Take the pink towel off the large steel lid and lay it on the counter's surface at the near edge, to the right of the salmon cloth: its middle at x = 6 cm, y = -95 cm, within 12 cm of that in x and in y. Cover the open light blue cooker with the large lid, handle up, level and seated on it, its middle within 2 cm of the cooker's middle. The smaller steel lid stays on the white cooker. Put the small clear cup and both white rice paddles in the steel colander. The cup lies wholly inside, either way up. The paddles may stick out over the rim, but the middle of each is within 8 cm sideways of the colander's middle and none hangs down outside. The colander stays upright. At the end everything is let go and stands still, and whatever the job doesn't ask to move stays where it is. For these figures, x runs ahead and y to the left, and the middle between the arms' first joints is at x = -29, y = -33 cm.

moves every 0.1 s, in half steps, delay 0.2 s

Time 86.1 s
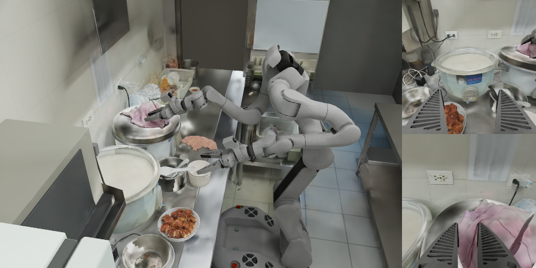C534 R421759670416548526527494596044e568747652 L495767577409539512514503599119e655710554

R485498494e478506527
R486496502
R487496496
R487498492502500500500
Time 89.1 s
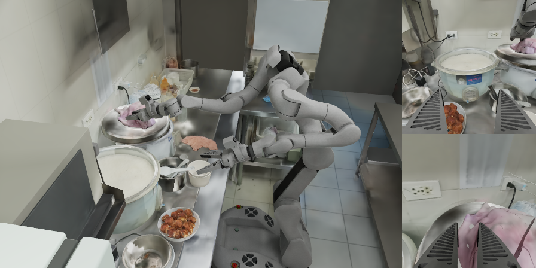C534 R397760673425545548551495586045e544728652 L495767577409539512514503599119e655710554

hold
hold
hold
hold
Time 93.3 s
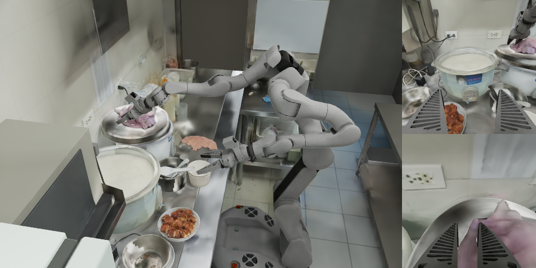C534 R382769677428562530534495594045e526711664 L495767577409539512514503599119e655710554

R499508506
R498506502500500500494
R500504502500500500494
R502504502500500498488
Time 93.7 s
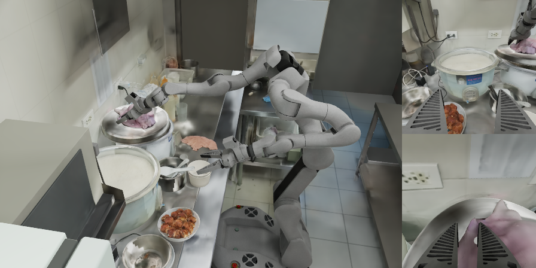C534 R381770679428562531535495593044e526711665 L495767577409539512514503599119e655710554

R502504500500498498488
R502504500500498498488
R502506498500500500488
R502506500500500500488
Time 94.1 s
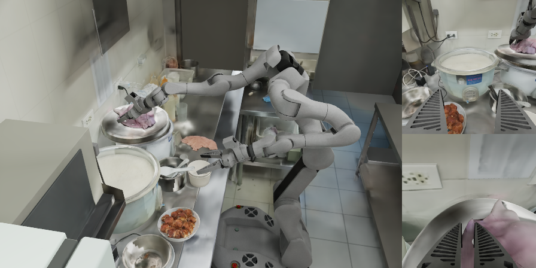C534 R381769679428562531535495594026e526711666 L495767577409539512514503599119e655710554

R504506499500500498490
R502504502502500498492
R502502502502500498493
R502502502500500500493
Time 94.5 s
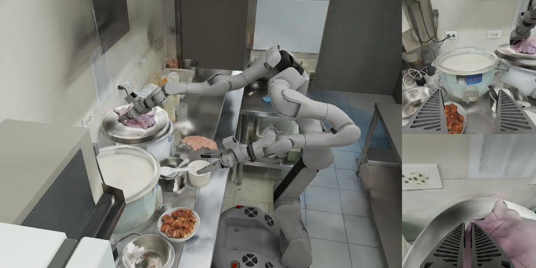C534 R381770679428562530535495594013e526711666 L495767577409539512514503599119e655710554

R502502502500500500495
R503504504500500500495
R501502504500500500504
R501504504
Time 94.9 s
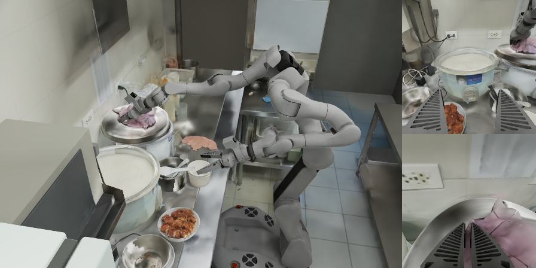C534 R381769679427562530535495594012e526711666 L495767577409539512514503599119e655710554

R501502504
hold
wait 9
R502486502500502500508
R502470502
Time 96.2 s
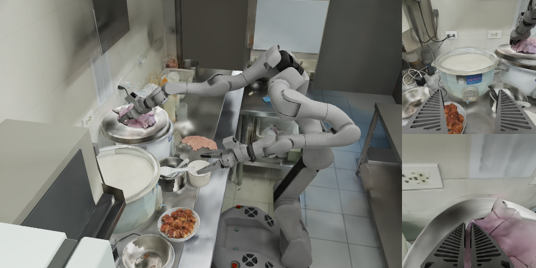C534 R381770679427562530535495594012e526711666 L495767577409539512514503599119e655710554

R503448504501502504500
R503432504499502510500
R503458504499502508500
R503488504
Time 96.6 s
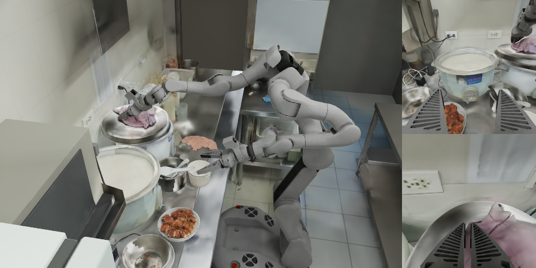C534 R382761679427560531536495593012e526712666 L495767577409539512514503599119e655710554

R500496502
R498494502
R496492503
R496492503
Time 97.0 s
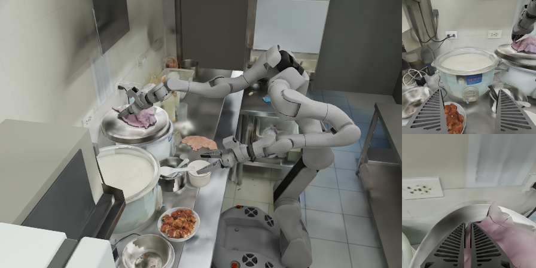C534 R383761680426560531536496593012e527715666 L495767577409539512514503599119e655710554

R496492503
R498492502
R498494502
hold
hold
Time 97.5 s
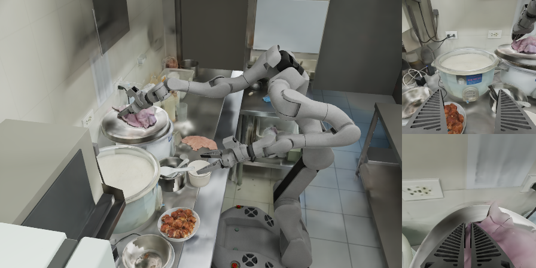C534 R383760680426559532536496593012e527715666 L495767577409539512514503599119e655710554

hold
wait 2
R513458508501502510500
R525414517503502520500
R542406526503502522500
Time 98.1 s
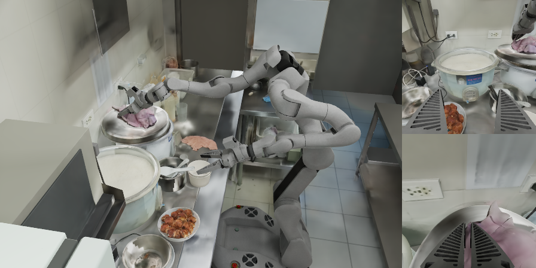C534 R383756681424557532537497593012e529718667 L495767577409539512514503599119e655710554

R553414531505500520500
R562422536505498518500
R566428541506496515500e545556504
R569432547506496513500e543548502
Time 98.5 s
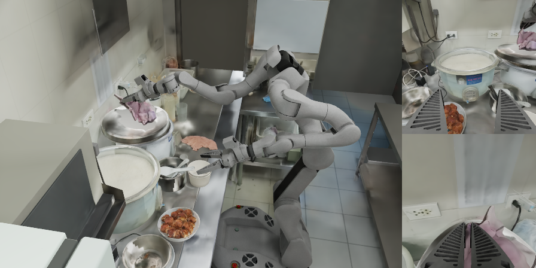C534 R392736687417544534538501593012e536730669 L495767577409539512514503599119e655710554

R571434543506494513500
R569432545506494513500
R570432549506494513500
R571430546506494513500
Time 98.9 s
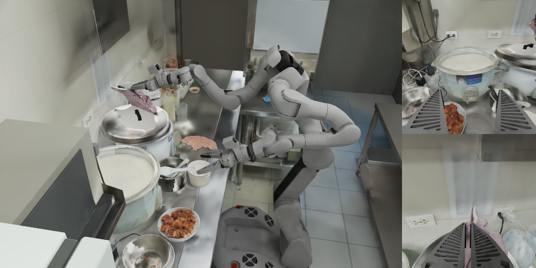C534 R405721697412534533535501594010e542739673 L495767577409539512514503599119e655710554

R571430546506494515500e523524521
R542460526505496509508e515514508
R516494510
R502504500
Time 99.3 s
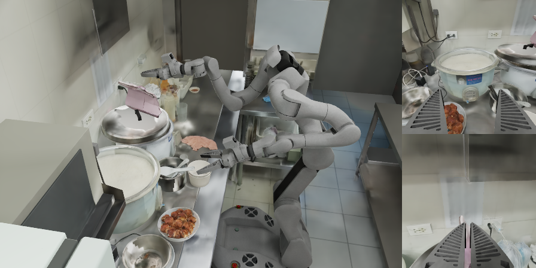C534 R417708705408524530531501595009e546743677 L495767577409539512514503599119e655710554

R500500500500500500495
R500500500500500500495
hold
hold
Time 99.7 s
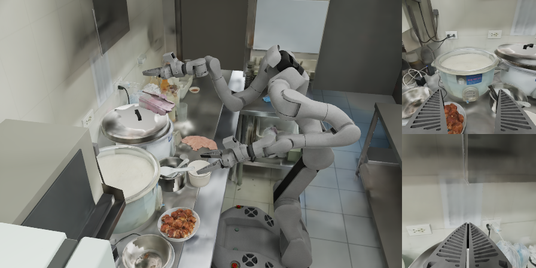C534 R417708705408524530531500595000e547744677 L495767577409539512514503599119e655710554

hold
hold
hold
hold
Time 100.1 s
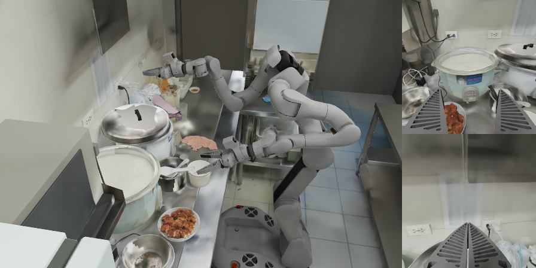C534 R417708705408524530531500595000e547744677 L495767577409539512514503599119e655710554

hold
hold
hold
hold
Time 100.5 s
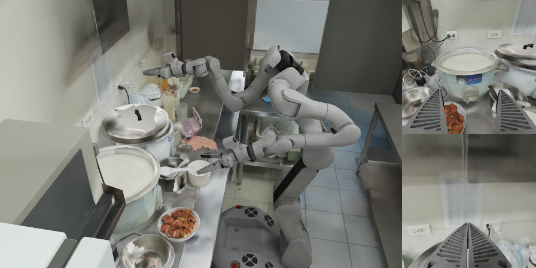C534 R417708705408524530531500595000e547744677 L495767577409539512514503599119e655710554

hold
hold
hold
hold
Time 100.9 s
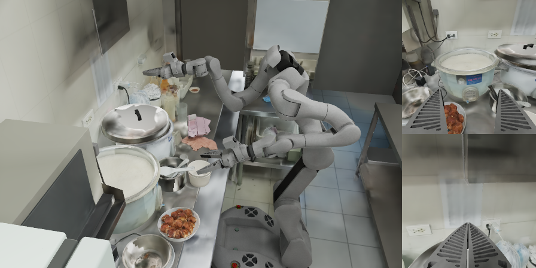C534 R417708705408524530531500595000e547744677 L495767577409539512514503599119e655710554

hold
hold
R522514515500500500540
R545526532500500498540
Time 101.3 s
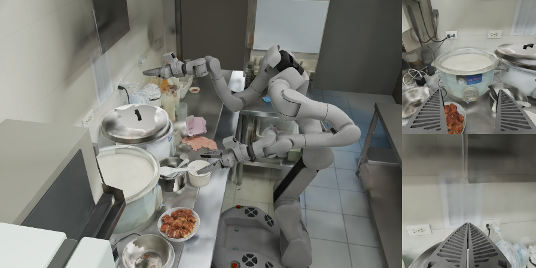C534 R417708705408524530531500595000e547744678 L495767577409539512514503599119e655710554

R554536541499500496540
R535524535502504498518
R536524529502502498509
R547528530
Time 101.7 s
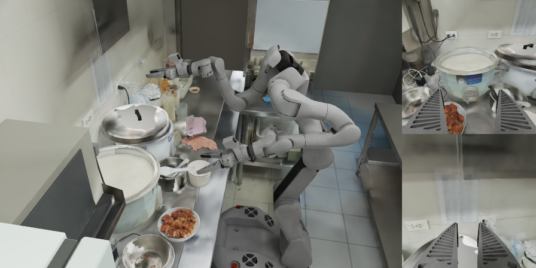C534 R426713711408526531532500595052e553749685 L495767577409539512514503599119e655710554

R557534544
R536528523
R535528521500500498500
R544528528
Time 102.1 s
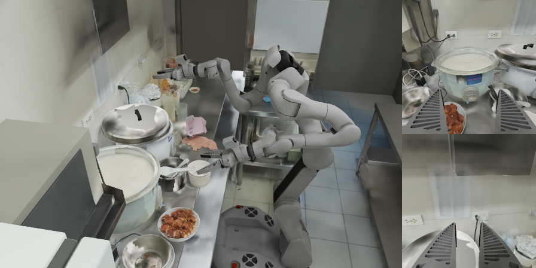C534 R434717717408526531532500595054e559753689 L495767577409539512514503599119e655710554

R553534535500500498500
R535524519
R535526519
R546528528500500498500
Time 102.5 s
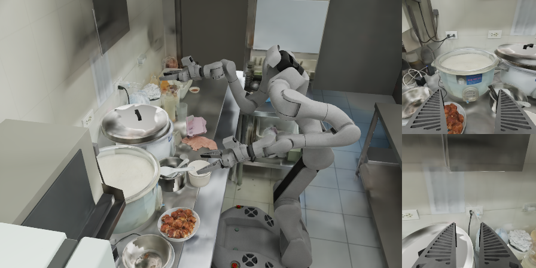C534 R443723724409527532533500594054e569757693 L495767577409539512514503599119e655710554

R556536537e564516527
R535526517
R535528517497500496500
R544530528
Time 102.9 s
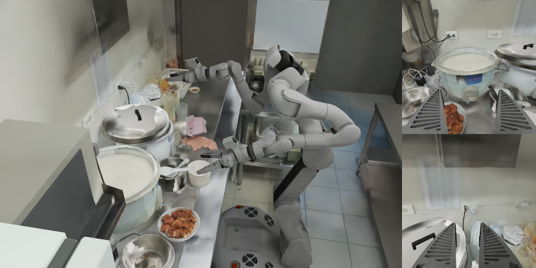C534 R451728729409528532533500594054e580760697 L495767577409539512514503599119e655710554

R553538533e590504550
R535528517e570498549
R535532519501500494500
R546536526
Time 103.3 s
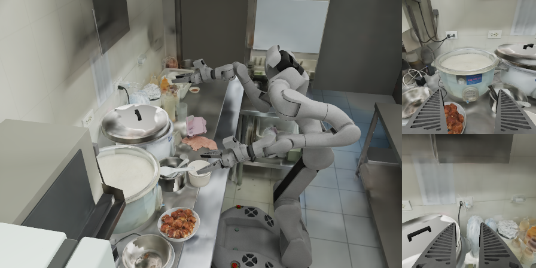C534 R459732735410528532533501594054e591761701 L495767577409539512514503599119e655710554

R552544527497500494500e598486537
R535532519e572484538
R535534519499500494500
R544542526499500494500
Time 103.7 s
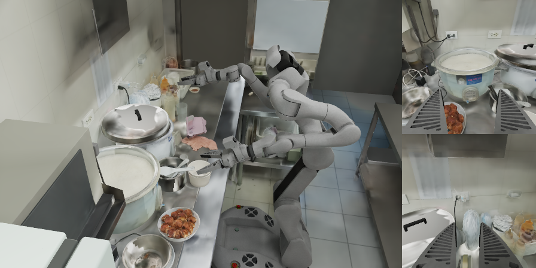C534 R467739740411532532534500594054e607759707 L495767577409539512514503599119e655710554

R552552527499500494500
R535536517
R533538516497502494500
R540542523497502492500
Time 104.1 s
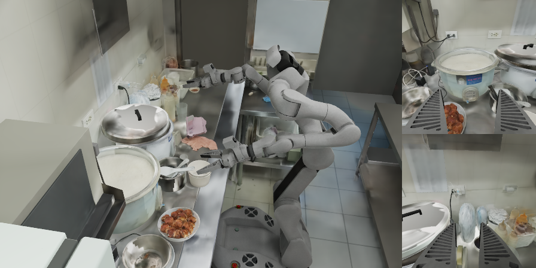C534 R475747744412535532534500594054e619756709 L495767577409539512514503599119e655710554

R548554526497502490500
R533538518497502494500
R533540516497502494500e544480498
R539548521497502492500
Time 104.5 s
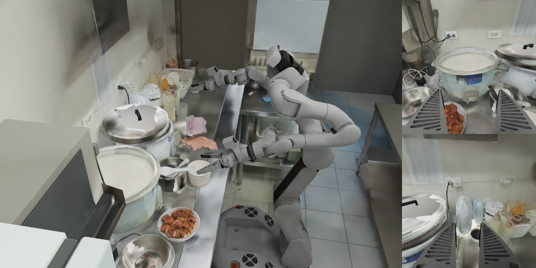C534 R482755748414539532535500594054e629753708 L495767577409539512514503599119e655710554

R548562524497502490500
R531540516497502494500
R530542514497502492500
R535550517497502490500
